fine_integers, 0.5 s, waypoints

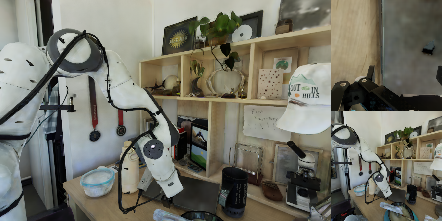R 555 -62 62, 52 23 -82, 75 34 57, 88. Camera 81 -542 529, 65 75 -12, 76 -65 0
55496,-6249,6248,14715,22926,7133,8840

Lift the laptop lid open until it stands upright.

56748,-5477,3840,14598,22987,7225,8840
